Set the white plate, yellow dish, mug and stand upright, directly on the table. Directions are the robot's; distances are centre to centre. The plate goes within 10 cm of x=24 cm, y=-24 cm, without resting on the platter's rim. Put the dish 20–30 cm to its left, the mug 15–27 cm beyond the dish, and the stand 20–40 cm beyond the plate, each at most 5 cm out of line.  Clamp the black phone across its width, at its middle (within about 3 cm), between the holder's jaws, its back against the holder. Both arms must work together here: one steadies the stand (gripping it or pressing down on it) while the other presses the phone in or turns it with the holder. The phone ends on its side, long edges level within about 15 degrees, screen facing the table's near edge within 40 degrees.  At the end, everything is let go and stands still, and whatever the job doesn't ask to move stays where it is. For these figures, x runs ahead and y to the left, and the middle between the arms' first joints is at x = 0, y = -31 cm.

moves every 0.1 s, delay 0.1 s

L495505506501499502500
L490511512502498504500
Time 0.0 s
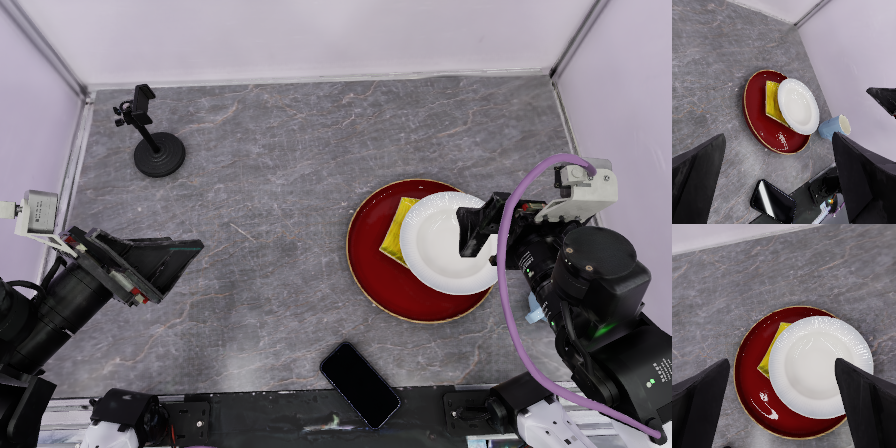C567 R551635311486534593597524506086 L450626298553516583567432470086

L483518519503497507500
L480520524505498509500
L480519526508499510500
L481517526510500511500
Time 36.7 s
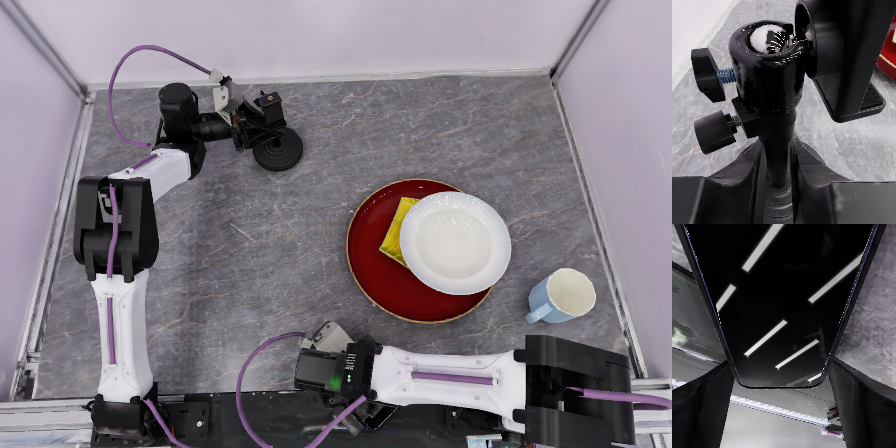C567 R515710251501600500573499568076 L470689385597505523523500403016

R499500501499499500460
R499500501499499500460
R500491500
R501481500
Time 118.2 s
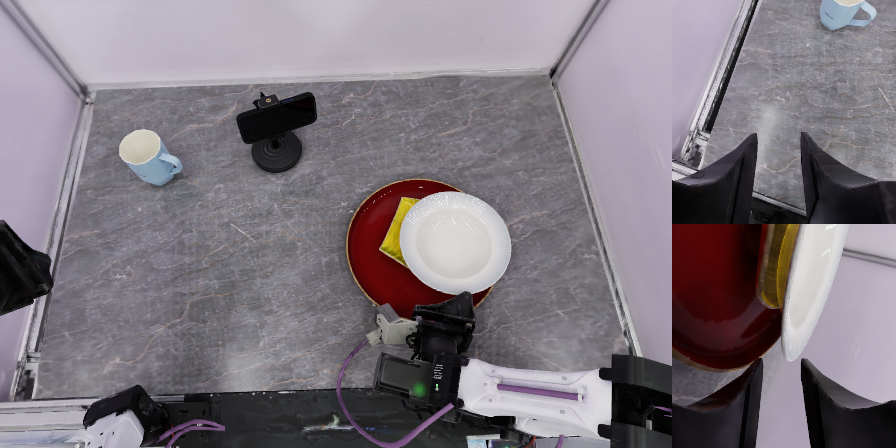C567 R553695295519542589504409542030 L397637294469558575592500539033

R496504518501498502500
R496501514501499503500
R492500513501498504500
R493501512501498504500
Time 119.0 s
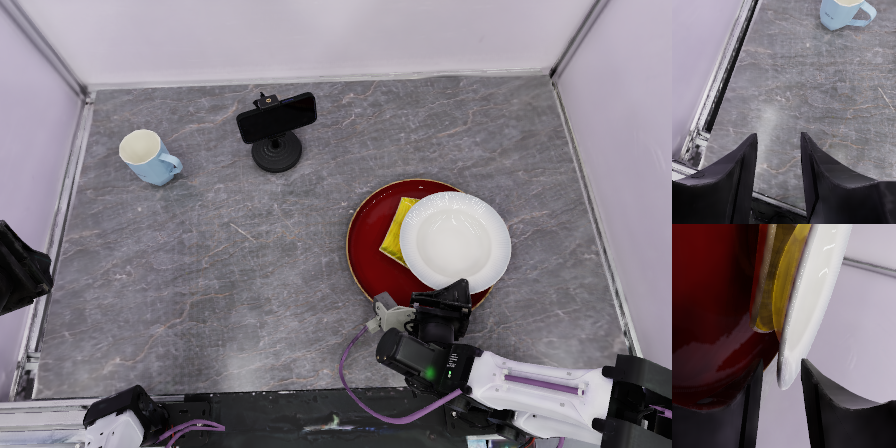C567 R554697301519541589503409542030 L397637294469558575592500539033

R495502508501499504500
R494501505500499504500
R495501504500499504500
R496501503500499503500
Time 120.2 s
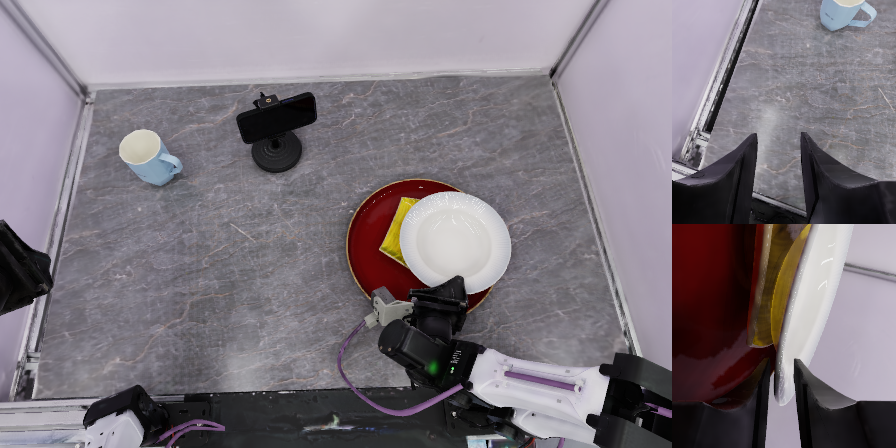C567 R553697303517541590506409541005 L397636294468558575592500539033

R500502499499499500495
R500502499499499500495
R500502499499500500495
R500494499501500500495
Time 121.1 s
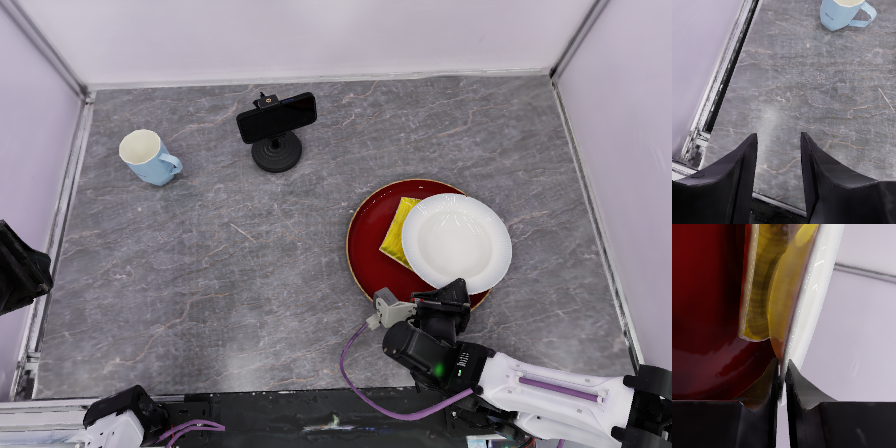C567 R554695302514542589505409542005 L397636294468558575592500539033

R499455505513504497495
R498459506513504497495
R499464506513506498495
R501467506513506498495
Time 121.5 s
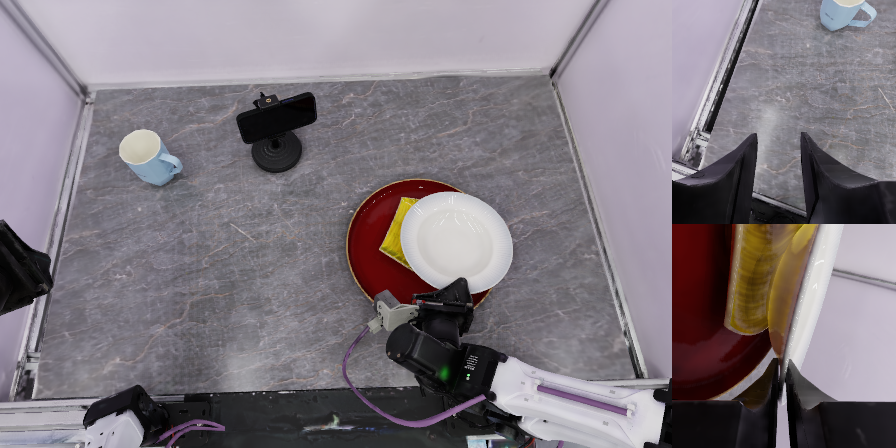C567 R553692302512542590503409542005 L397636294468558575592500539033

R500466507513506499495
R500466507514506499495
R501468506513507500495
R504472504513507499495
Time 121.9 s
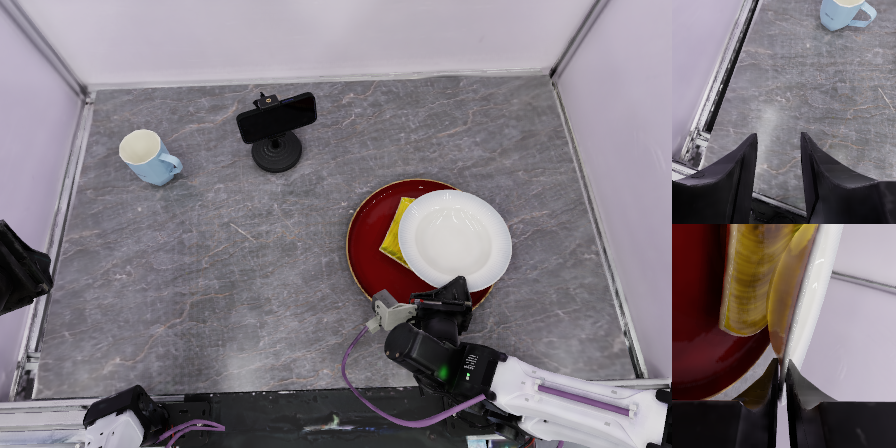C567 R551689303511540591502408540005 L397636294468558575592500539033

R508479503511507499495
R510486501508507498495
R509490500506506498495
R507494500504504498495
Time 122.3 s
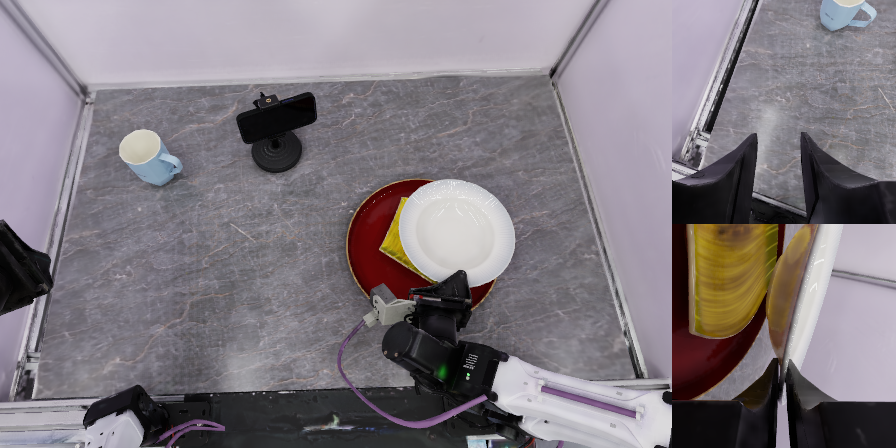C567 R552685303515534593504406534005 L397636294468558575592500539033

R505497500503503499495
R503499500
hold
R501503500
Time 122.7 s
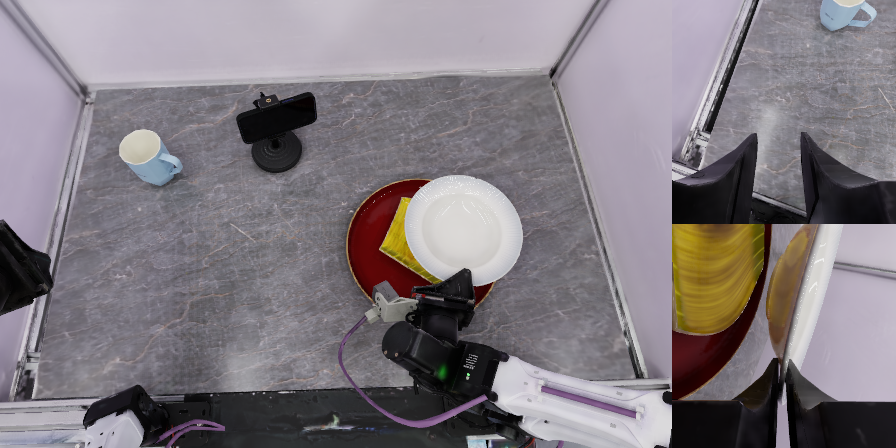C567 R553683303517531594504405530005 L397636294468558575592500539033

R500503500
R500503500
R500503499
R500503499
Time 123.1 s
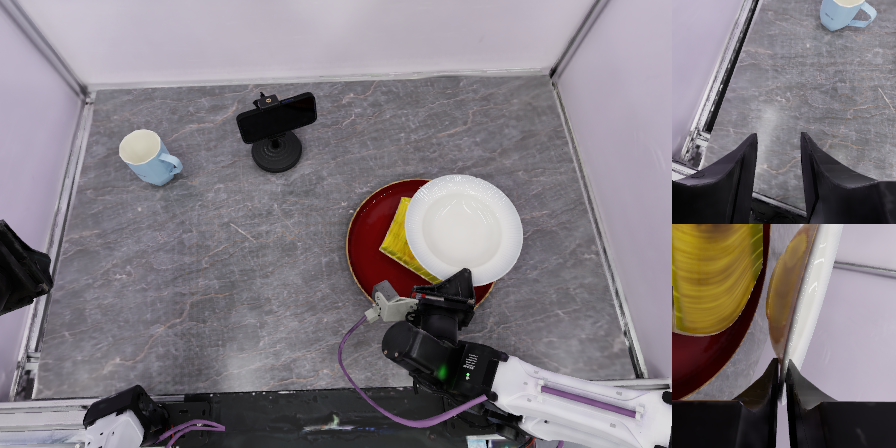C567 R553683303517530594504405530005 L397636294468558575592500539033

R500503499
R501503499
R501503499
R501502500
R501502500
R491502501499497499495
R481502502499494499495
R468501504499490500495
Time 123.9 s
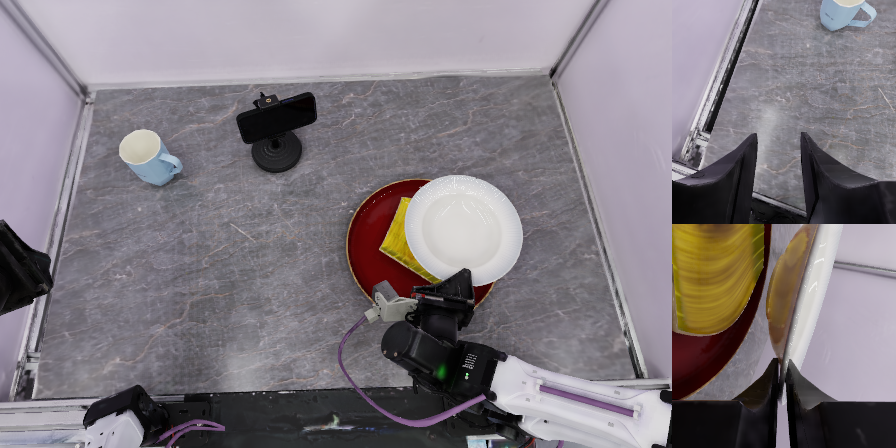C567 R552684303517531593502405531005 L397636294468558575592500539033

R457498506500487501495
R449494509500486503495
R444492510500485505495
R441492510500484506495
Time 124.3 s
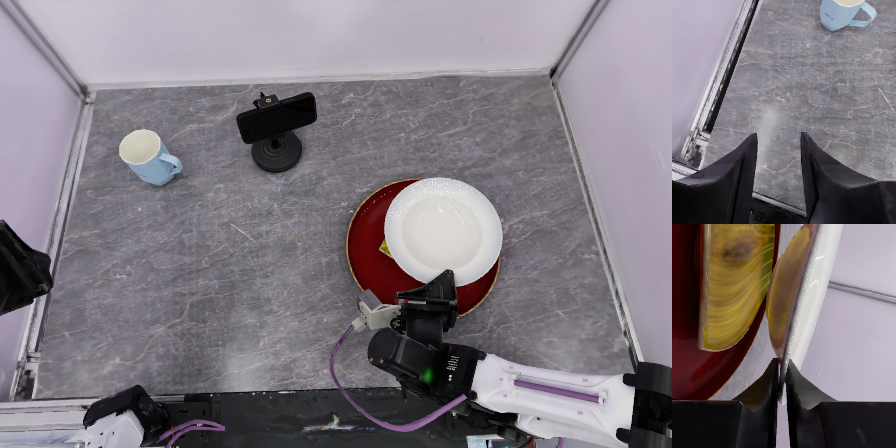C567 R543686304509531595496405531005 L397636294468558575592500539033

R441493509499483506495
R440494507499483505495
R439494507499482505495
R437494505499482506495
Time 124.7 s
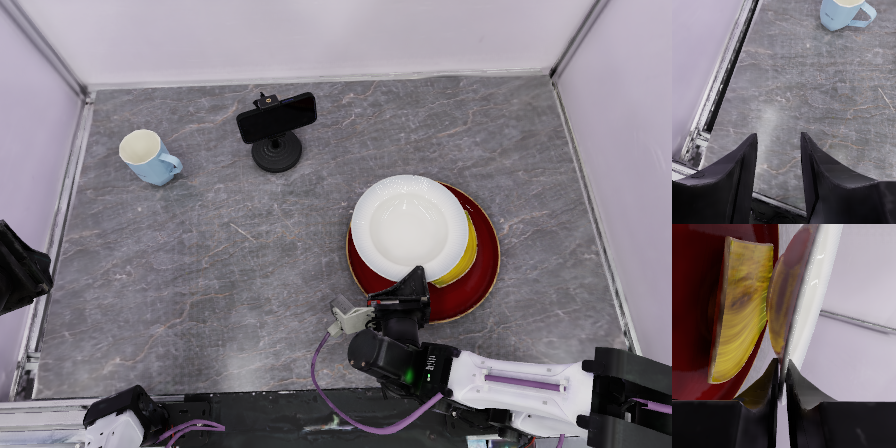C567 R530686305498531595491405531005 L397636294468558575592500539033

R437494504498481506495
R436494502498481507495
R436494501498480507495
R435495499499480507495
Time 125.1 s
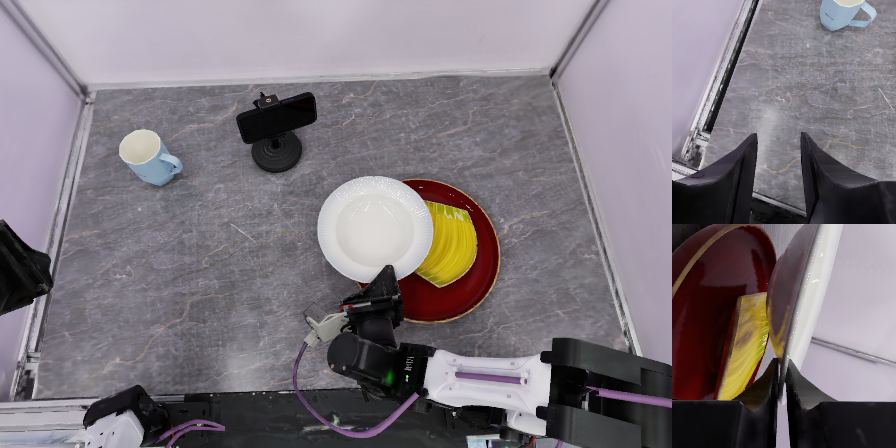C567 R517686305487533593487406531005 L397636294468558575592500539033

R434495497499479507495
R433494495499479507495
R432492494498479508495
R432491494498479509495
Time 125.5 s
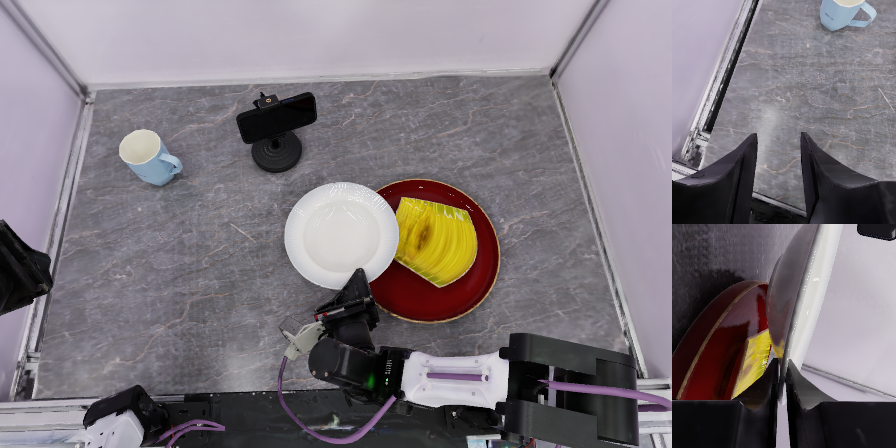C567 R504689304475535590481407531005 L397636294468558575592500539033

R432492493498479509495
R434498493498480509495
R436504492498480509495
R446510493499482509495
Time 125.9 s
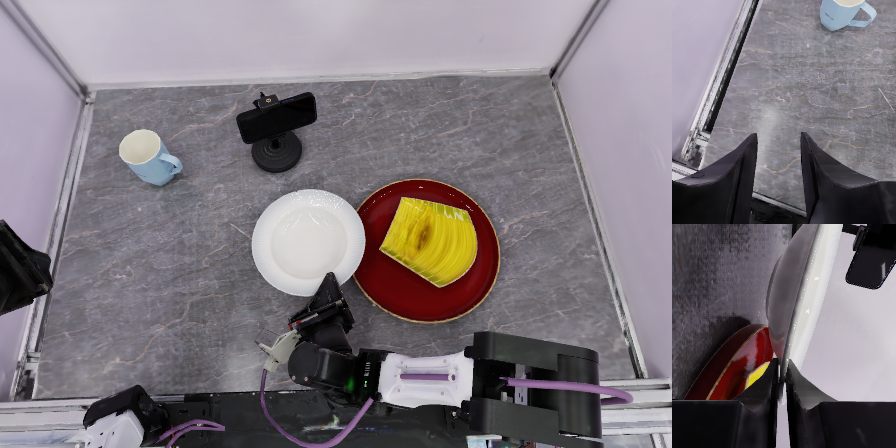C567 R491692303465537586476408530005 L397636294468558575592500539033

R455512494499485510495
R463509495499487511495
R467498496500489513495
R470494496500490513495
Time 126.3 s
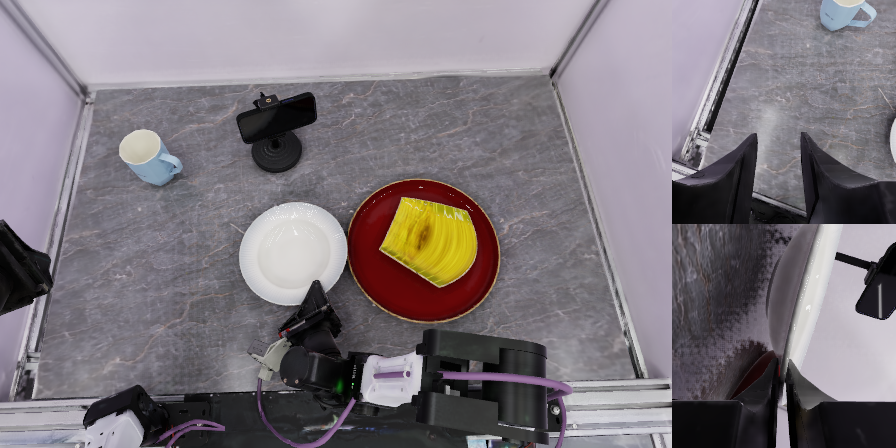C567 R487701302461539583472409530005 L397636294468558575592500539033

R472493496500491513495
R474496496500492512495
R476499495500492511495
R476498495499492510495
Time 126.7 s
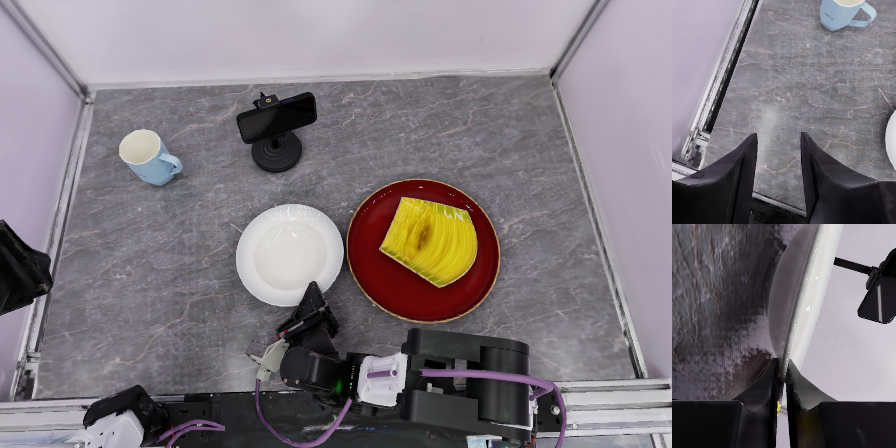C567 R486703302460537584474408529005 L397636294468558575592500539033

R477498495499492510495
R478499495499492509495
R478501495499491508495
R479500494499491507495
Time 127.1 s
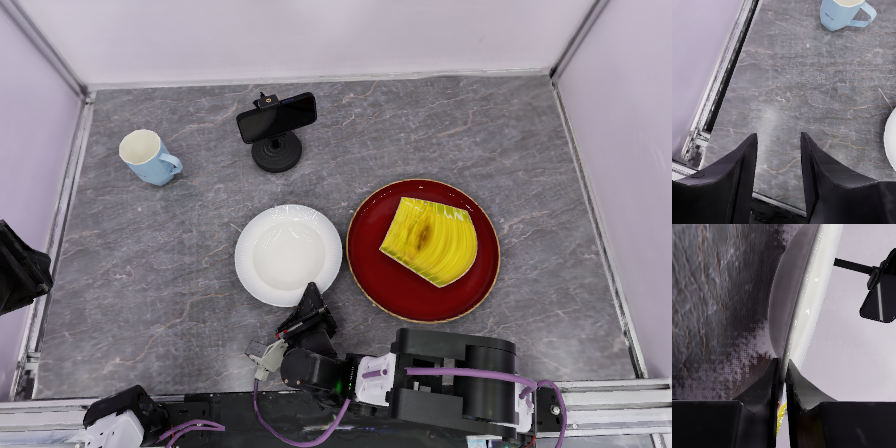C567 R485704302459535584478407528005 L397636294468558575592500539033

R480498494498491506495
R481498494498491505495
R481498494498491505495
R481498493498491505495
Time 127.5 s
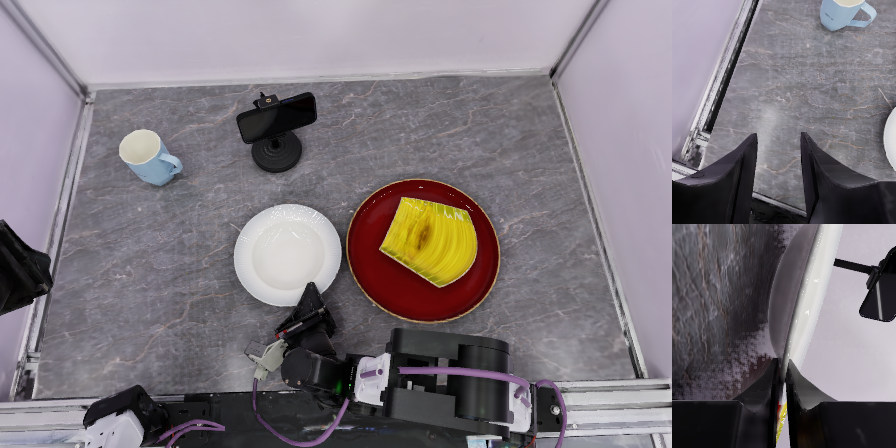C567 R485704302459534584479406528005 L397636294468558575592500539033

R481498493498491505495
R481498494498491505495
R483498494498492504495
R486498496498493504495
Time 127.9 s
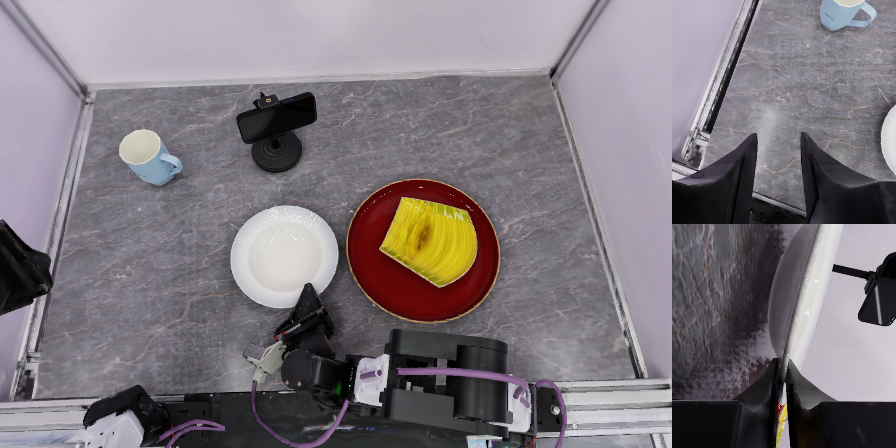C567 R482704301455534582479406528005 L397636294468558575592500539033

R490498497498496503495
R494498499499498502495
R497498500
R498498500
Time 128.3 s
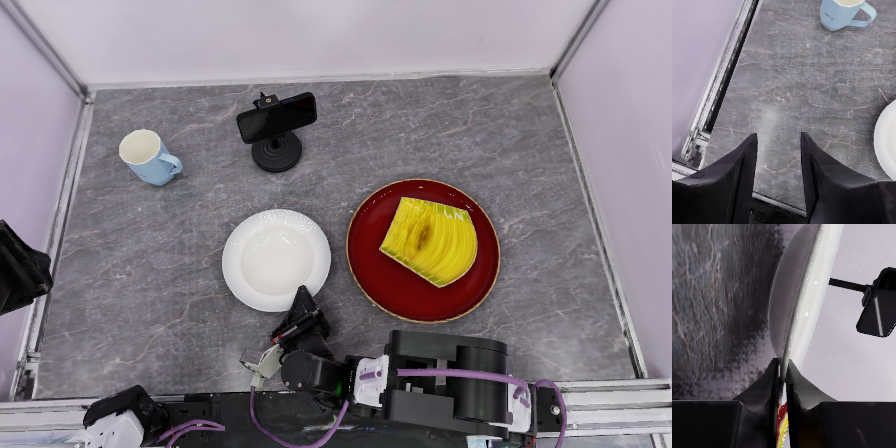C567 R480704300451535580479406528005 L397636294468558575592500539033

R499498501
hold
hold
R501499501
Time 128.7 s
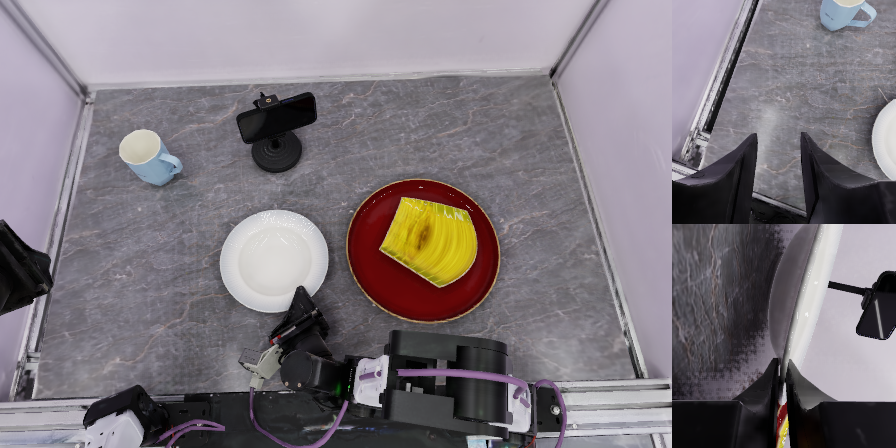C567 R480704300450535580480406528005 L397636294468558575592500539033

R502499501
R502499501
R502499501
R502499501
R502499501500501500535
R502499501500501500535
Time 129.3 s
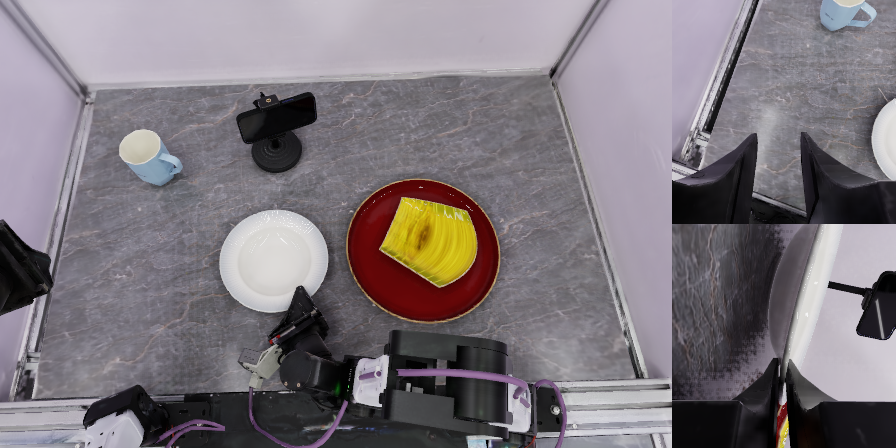C567 R479704300451534580481406528009 L397636294468558575592500539033

R503500500500500499530
R505506498499499497500
R505508498498498496500
R505508498498498496500
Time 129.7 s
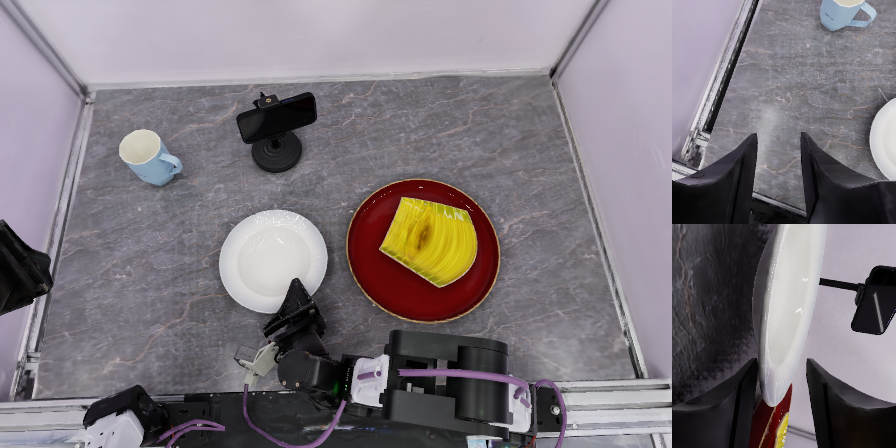C567 R479702301451531581484405527039 L397636294468558575592500539033

R505508498498498496500
R508505492498498496500
R510502487499499496500
R512495480499499497500
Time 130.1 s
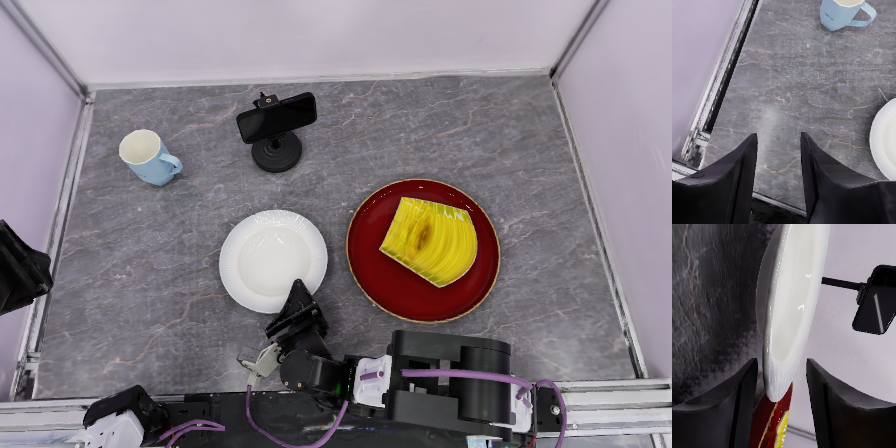C567 R481702300451533581482406528039 L397636294468558575592500539033

R512490476
R515487475
R518487476499502498500
R518482481495503494500
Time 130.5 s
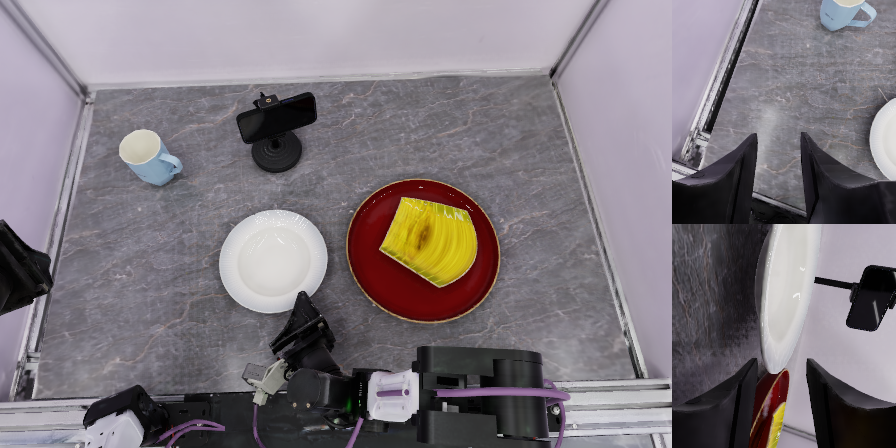C567 R483696292448533579482406528039 L397636294468558575592500539033

R517478485491503491500
R520475493487507489500
R520475497485510488500
R527489503484514487500
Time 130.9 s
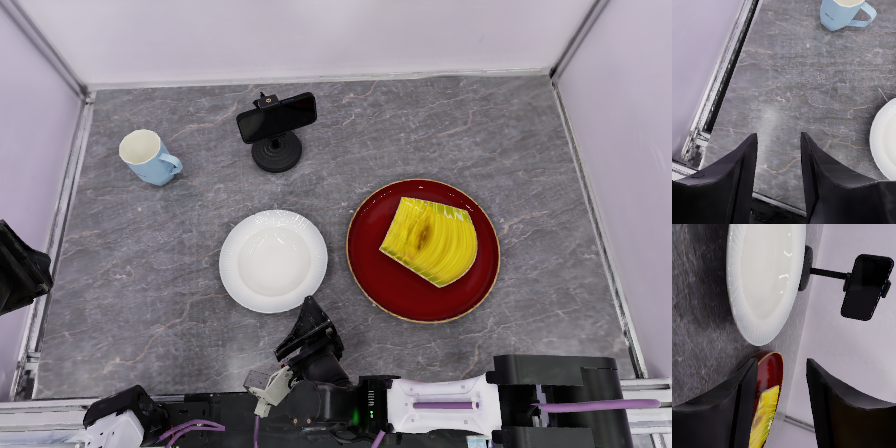C567 R486684289451540577484408537039 L397636294468558575592500539033

R536505507483518486500
R544517512485522487500
R545519513486525489500
R542516513488526492500
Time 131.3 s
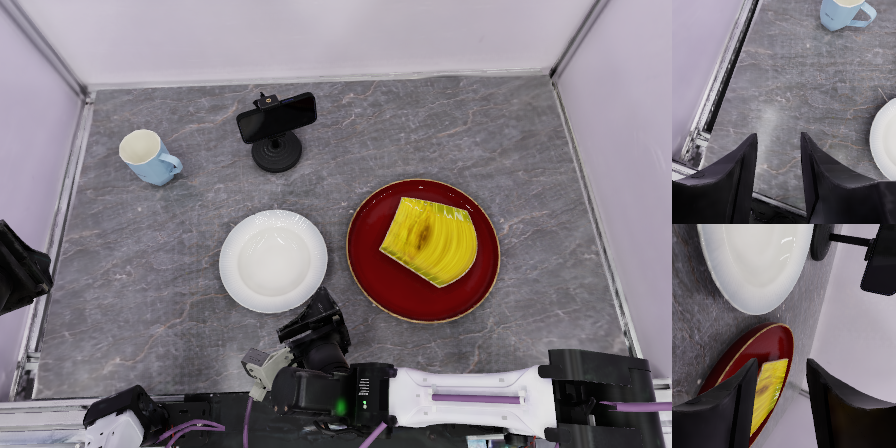C567 R495683292469554578485416552039 L397636294468558575592500539033

R539514512490527494500
R540515511491527494493
R541515510492527494493
R542513509493528494495
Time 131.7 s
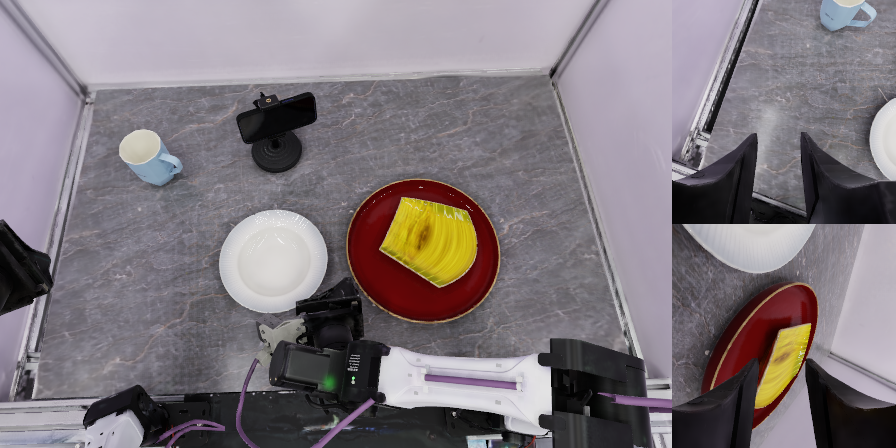C567 R505685296489561578499421562033 L397636294468558575592500539033

R541510508495528495500
R540509506496528494500
R541508504497528494500
R541507503497528493500
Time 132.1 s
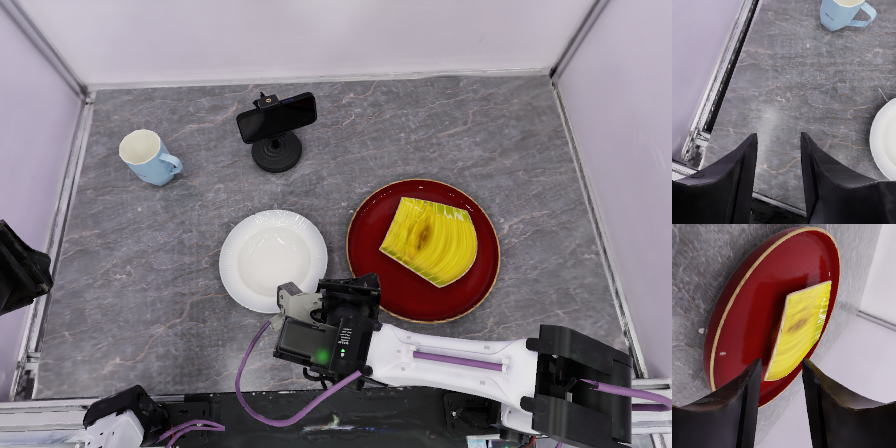C567 R515687299510565575515424564033 L397636294468558575592500539033

R542506502498528493500
R541507503498527493500
R538508503499524493500
R533508503499520493500
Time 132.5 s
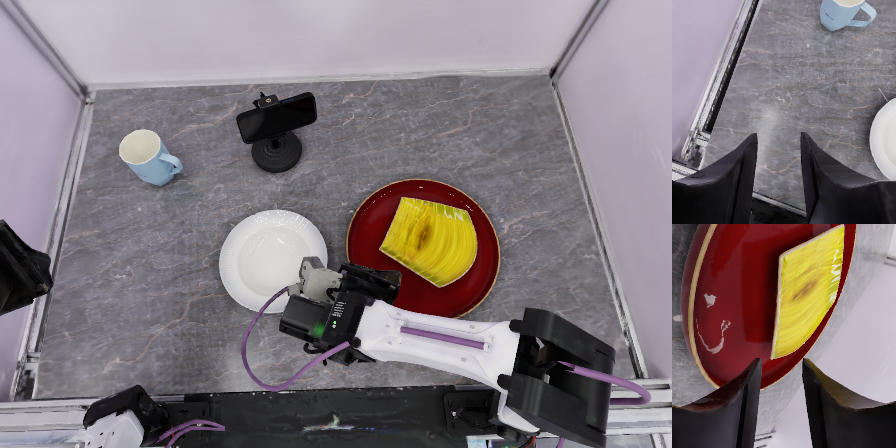C567 R525689302530566569531425558033 L397636294468558575592500539033

R524509503499513493500
R516510504498508494500
R512511504498504494500
R511512504498502494500
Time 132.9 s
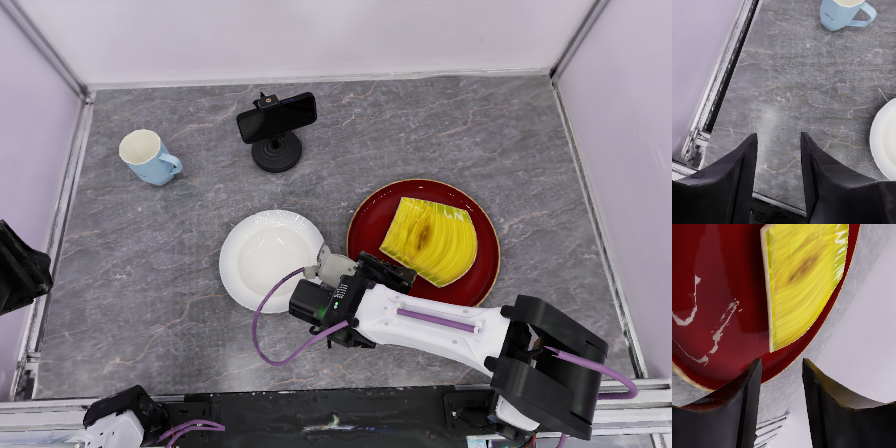C567 R530691303537566565537425554033 L397636294468558575592500539033

R510513504498502494500
R511515503497501493500
R511515504497501492500
R511514503497500492500
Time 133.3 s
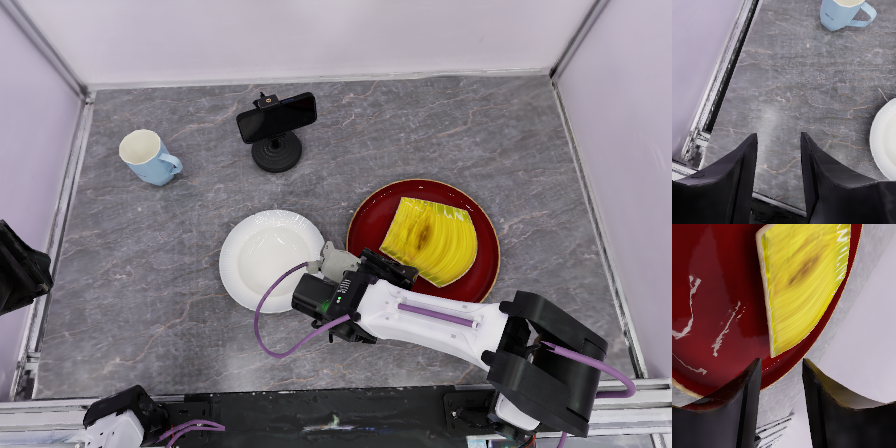C567 R531693304538566565540425553033 L397636294468558575592500539033

R510511501497500492500
R509509500497499492500
R509507500497499492500
R509507499497499492500
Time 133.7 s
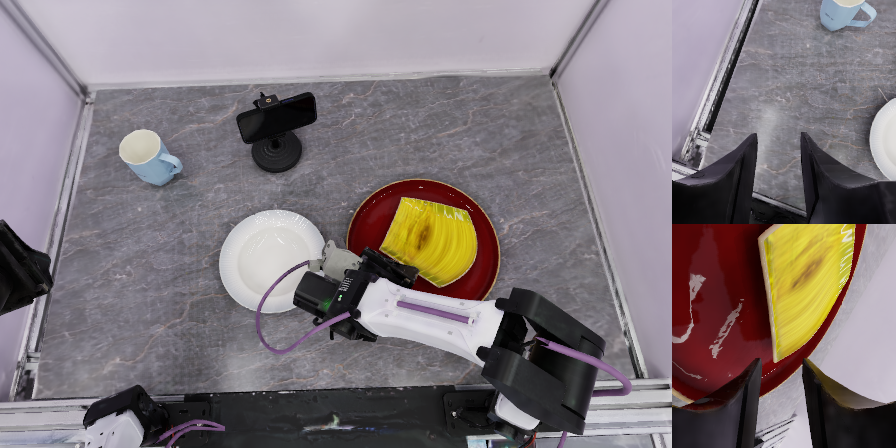C567 R531694305538566565540425553033 L397636294468558575592500539033

R510506499497499491500
R509505499497499492500
R507502500498500494500
R505499500499500496500
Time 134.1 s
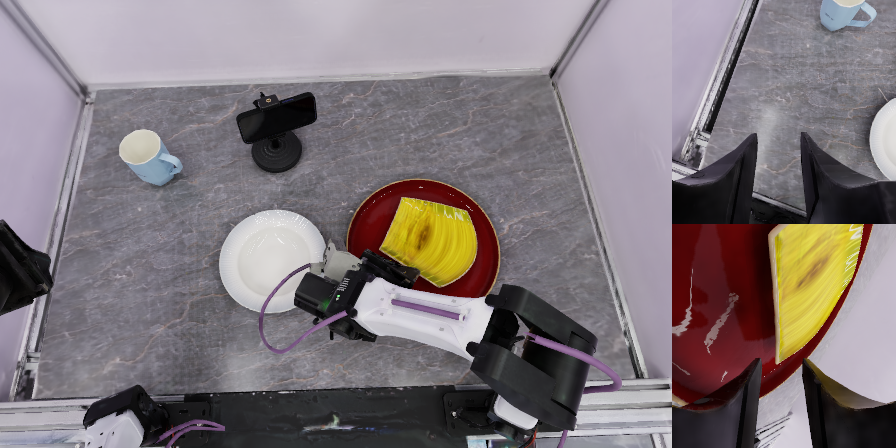C567 R532696305541566563536425555033 L397636294468558575592500539033

R503497500
R502497500
R501497501
R500498501
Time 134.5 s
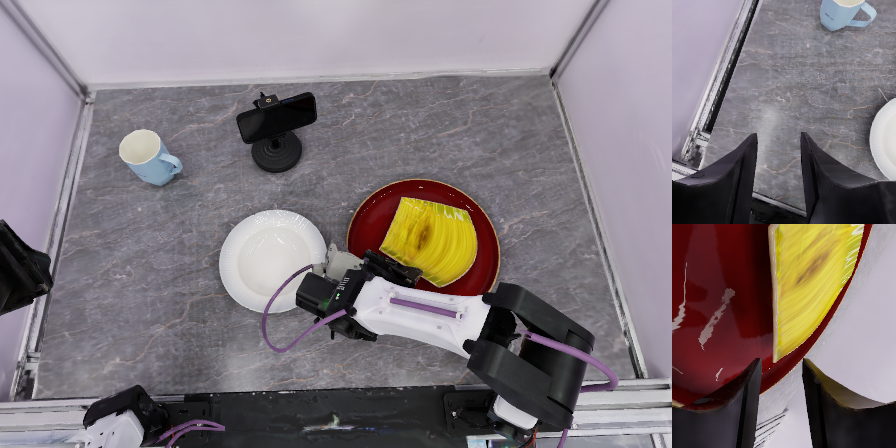C567 R533696305543565563534424555033 L397636294468558575592500539033

hold
R498499501
R498499501
R498500501
R498500501
R498500501
R498500501
R501505506
R504511511
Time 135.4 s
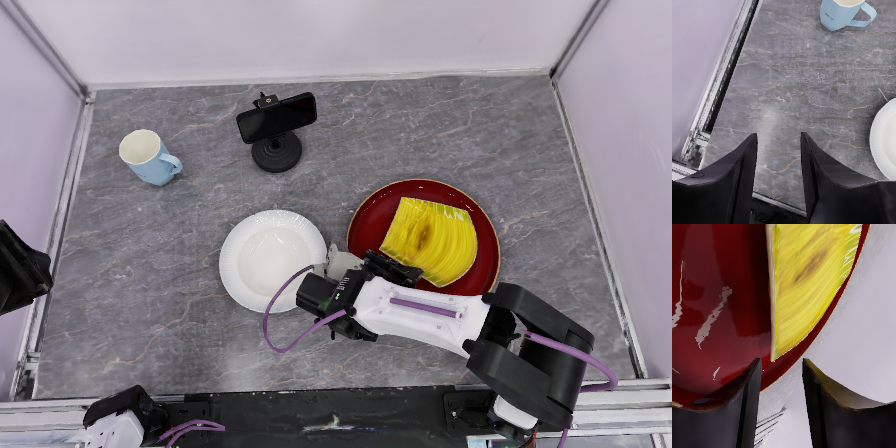C567 R534696305543565563534424555033 L397636294468558575592500539033

R507517515
R508520515
R507517510
R505515509
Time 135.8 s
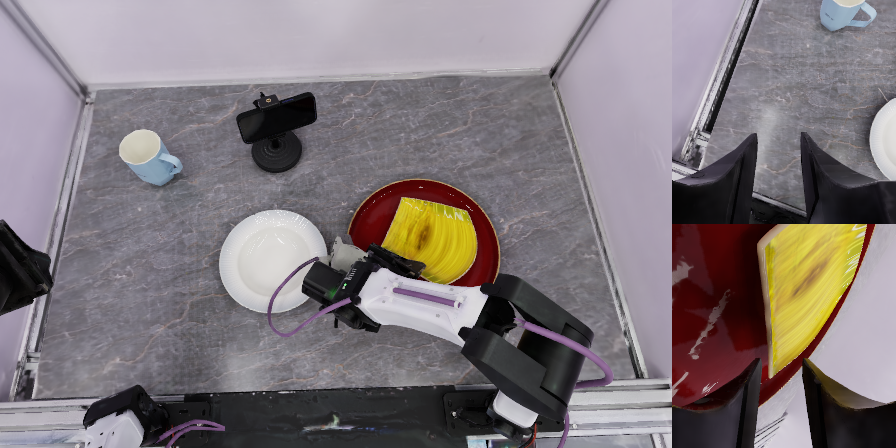C567 R536700309544565562535424555033 L397636294468558575592500539033

R504512508
R505512508
R504510505
R504510504
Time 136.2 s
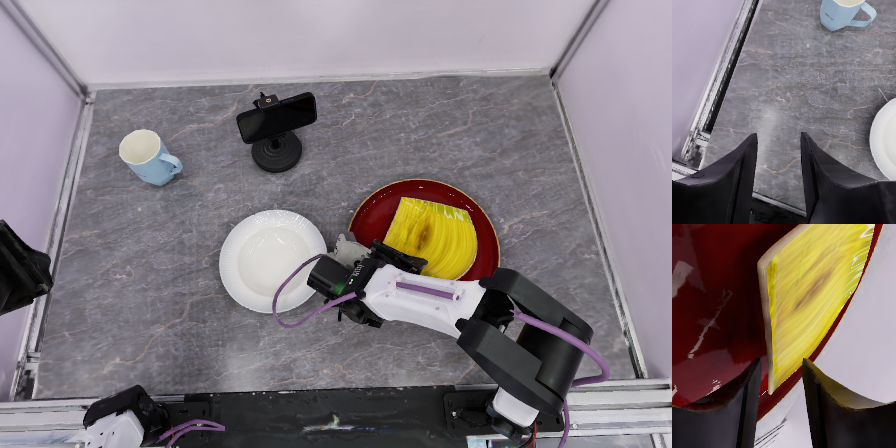C567 R537702312544565562534424555033 L397636294468558575592500539033

R504510504
R506511504
R507511505
R505509503
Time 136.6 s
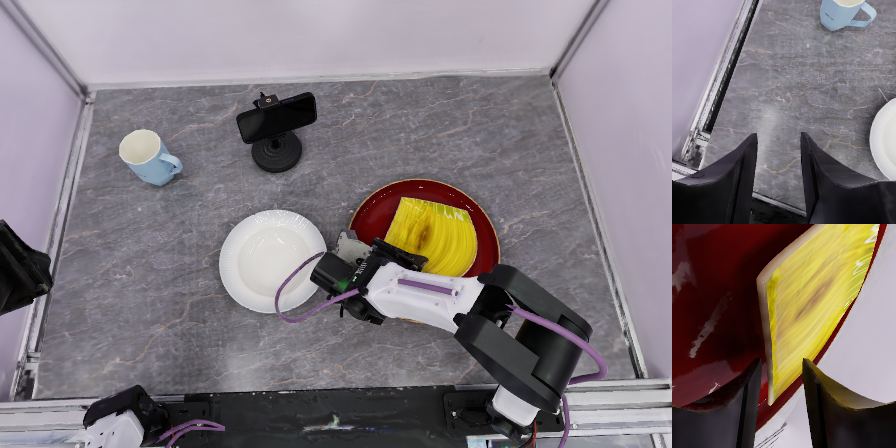C567 R538703313543565562534424555033 L397636294468558575592500539033

R503507502
R501506500
R502505499
R502505498
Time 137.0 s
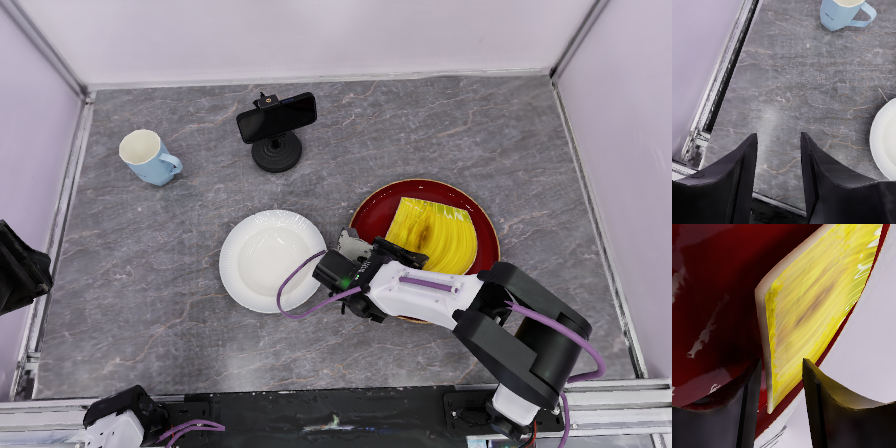C567 R538704314543565563534424555033 L397636294468558575592500539033

R503505498
R502504498
R501503499
hold
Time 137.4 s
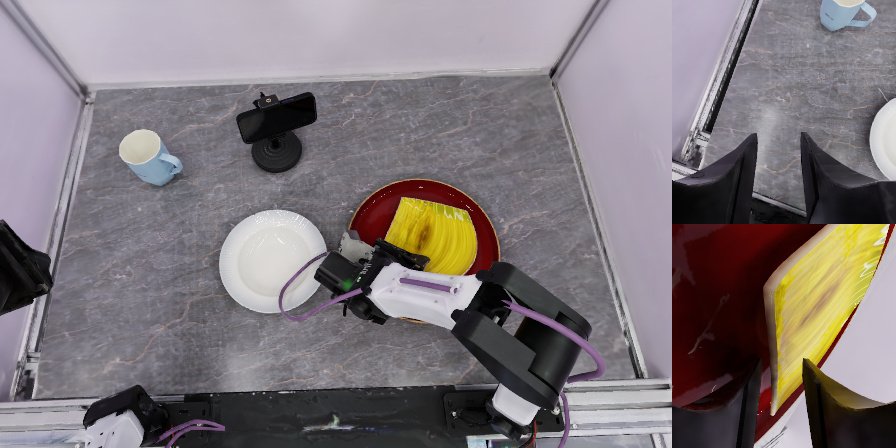C567 R539705313543565563534424556033 L397636294468558575592500539033

R500500500501501501467
R500500500500501500467
R500500500500501500480
R498505497497501503494
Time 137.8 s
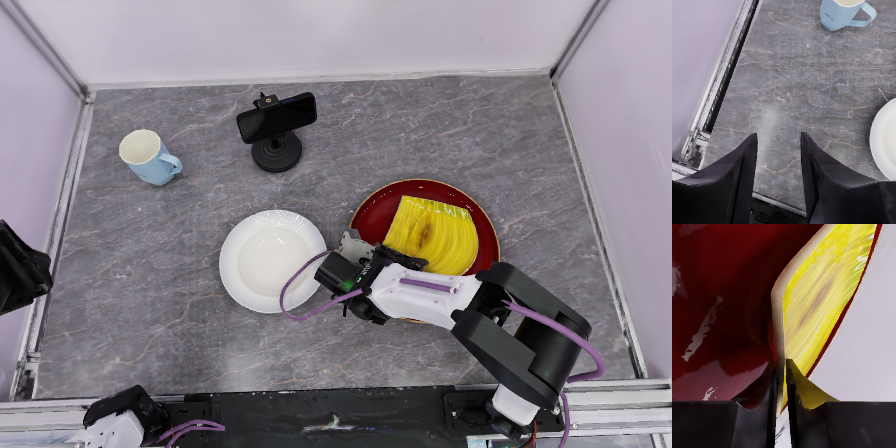C567 R540704314544562565532422553006 L397636294468558575592500539033

R498505497497501503494
R498505497497501503494
R498495497499501501494
R498485498502501500494
R498472499505500498494
R498461499507500496494
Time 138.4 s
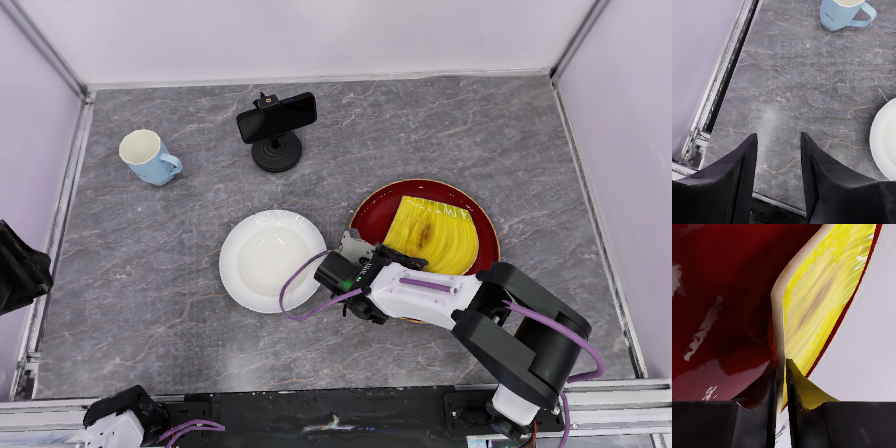C567 R540704314545563564533422553006 L397636294468558575592500539033

R498449500510500494494
R498439503513499493494
R499443506514499493494
R501450509515498494494
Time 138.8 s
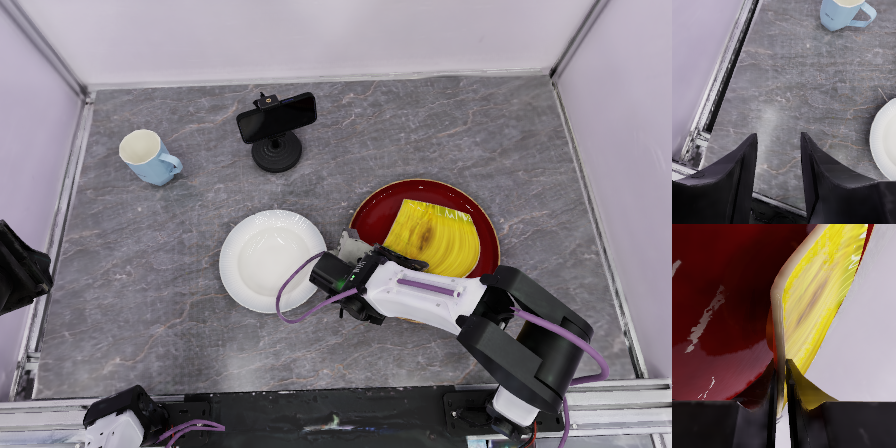C567 R538698312546563562533423554006 L397636294468558575592500539033

R504459509514498493494
R504463510514498493494
R503464511514498493494
R502464511514498493494
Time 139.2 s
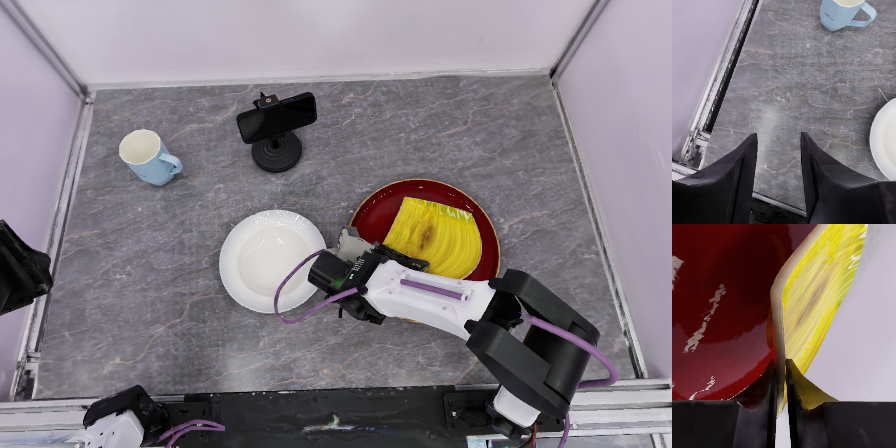C567 R539697311547563562533423554006 L397636294468558575592500539033

R502465512514498494494
R502469513514498494494
R504477511512499494494
R505485509509499493494
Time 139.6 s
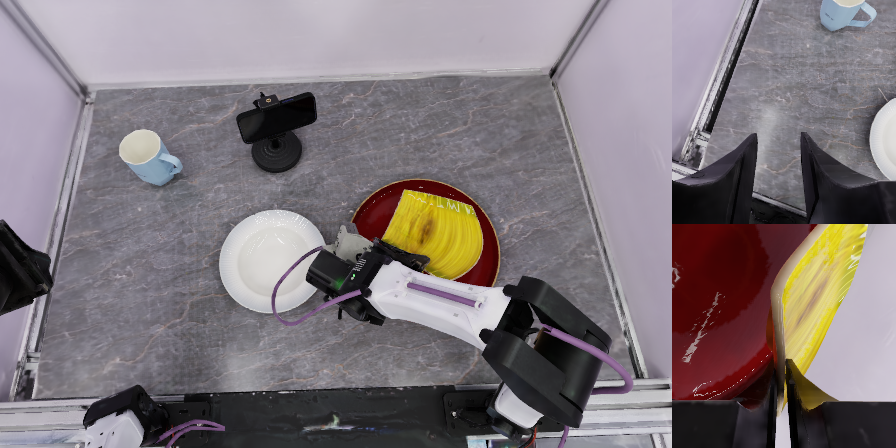C567 R538690312546559567533419549006 L397636294468558575592500539033

R504490507506499493494
R503493505505499495494
R502496504503499496494
R501499502502500497494
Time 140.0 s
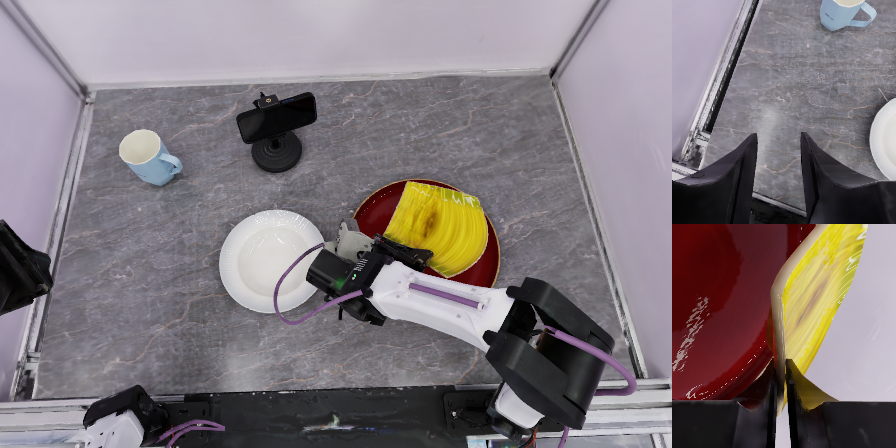C567 R539688314548553570529415544006 L397636294468558575592500539033

hold
R500502500
R499503500
R499504500
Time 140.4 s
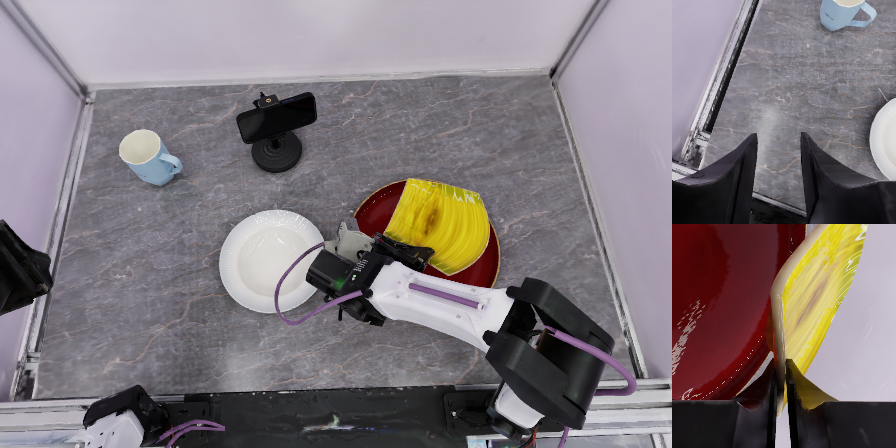C567 R539687314548552571528414543006 L397636294468558575592500539033

R499504500
R500503500
hold
hold
